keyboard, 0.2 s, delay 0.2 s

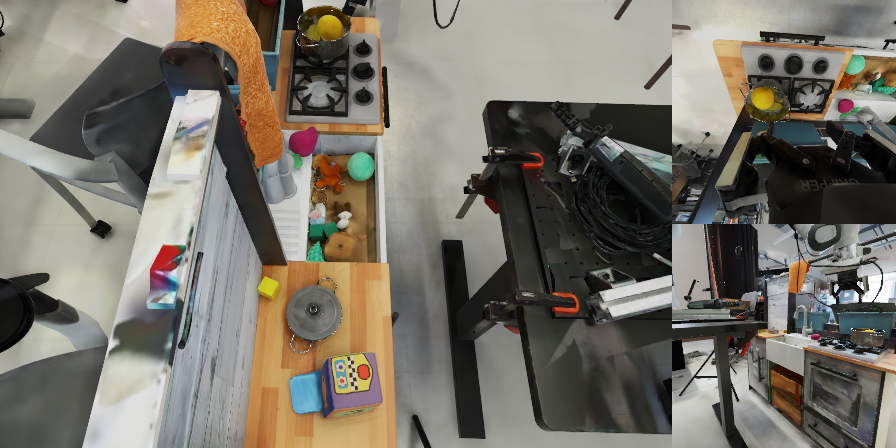R 27 580 816, -34 94 -1, 4 0 -100, 89. Camera 786, 1 89 46, 100 -1 0

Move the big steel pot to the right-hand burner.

esc
